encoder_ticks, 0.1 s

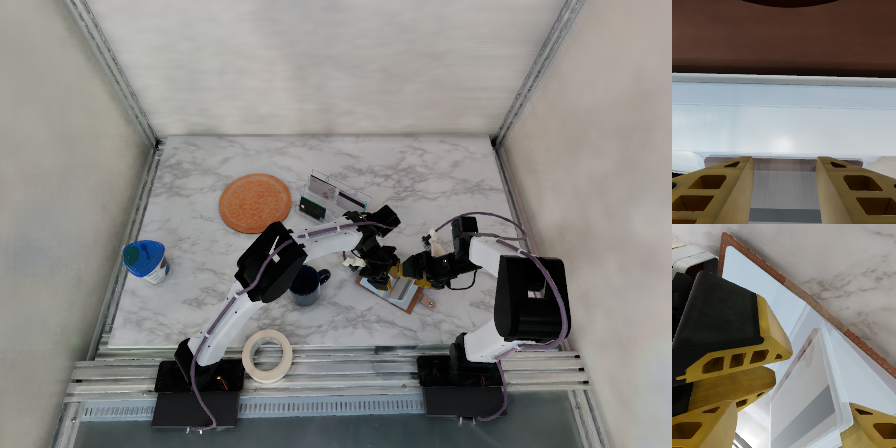R joints -2 88 39 -39 -42 1, 229 -206 45, 6 66 -75, -6 -75 -66, 50. L joints -53 139 106 -42 33 -118, 231 -165 15, -31 -50 -81, 86 -51 -1, 30. Camera -160 16 970, 51 -3 -86, -2 -100 2
2023,3054,2490,1607,1571,2058,50,1447,3626,3258,1571,2420,711,30

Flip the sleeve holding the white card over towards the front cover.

2028,3048,2488,1610,1577,2069,64,1451,3609,3268,1539,2425,727,72
